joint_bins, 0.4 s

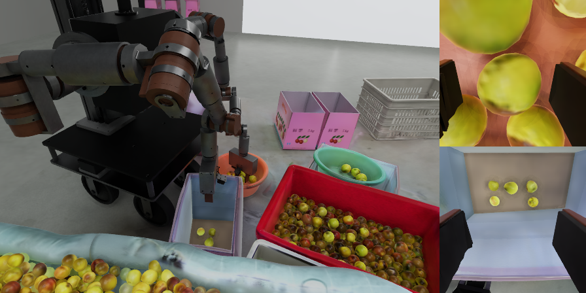R joints 5 90 125 88 -78 34 71, 427 -134 308, 0 0 -100, 35 -94 0, 57. L joints -86 -77 143 -95 -5 80 39, 395 278 41, 0 0 -100, -97 26 0, 53. Torso joints 11. Base. Camera 742 -724 952, -35 75 -56, 90 43 0

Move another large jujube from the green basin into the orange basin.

128 128 128 128 128 128 128 199 128 129 128 121 128 133 128 188 128 128 128 128
